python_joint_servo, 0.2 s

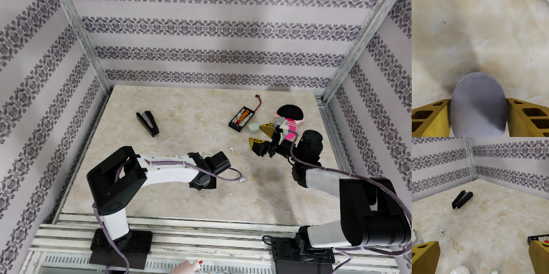R joints 4 84 28 49 -51 3, 347 -149 199, 57 82 -9, 81 -58 -13, 74. L joints -53 104 61 -36 -13 -56, 225 40 29, 29 -2 -96, 2 -100 3, 42. Camera -122 17 837, 57 2 -82, 5 -100 1
right.servo_j([0.071, 1.463, 0.489, 0.851, -0.891, 0.044])
right.gripper.move(0.074)
left.servo_j([-0.925, 1.808, 1.060, -0.634, -0.221, -0.971])
left.gripper.move(0.042)

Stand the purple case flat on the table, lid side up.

left.servo_j([-0.926, 1.828, 1.044, -0.617, -0.247, -0.958])
left.gripper.move(0.036)
